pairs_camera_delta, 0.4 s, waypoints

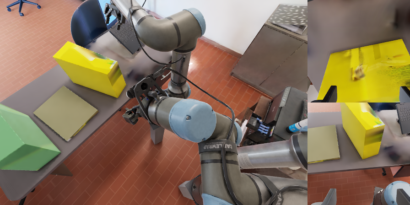R -59 0 549, -44 -13 89, 74 -61 28, 88. L -248 -450 906, -35 78 51, 78 55 -30, 88. Camera 881, 0 -47 -88

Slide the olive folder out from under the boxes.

R: position x=-139 y=+46 z=-89 rotation rx=+3.4 ry=-10.8 rz=-5.1 | L: position x=+0 y=+0 z=+0 rotation rx=-0.1 ry=-0.1 rz=+0.0
